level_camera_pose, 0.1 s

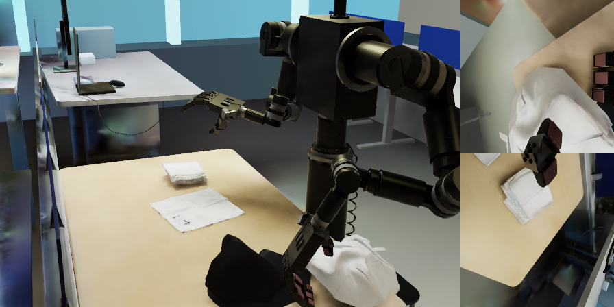R -98 692 2251, -87 37 -33, -36 1 93, 117, tips -37 84 167, 68 210 227, 65 238 202, 65 257 170. L 289 850 1347, 12 60 79, 8 -80 60, 99, tips -28 -95 162, 18 -199 200, 16 -221 173, 12 -242 144. Camera 948, 0 34 94, 100 0 0
R475673813413537467464501593117t500500500i500500500m500500500r500500500 L572712587512560579508420560099t500500500i500500500m500500500r500500500

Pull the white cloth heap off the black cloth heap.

Ri499500500 L572712587514560579506420560099r501500500
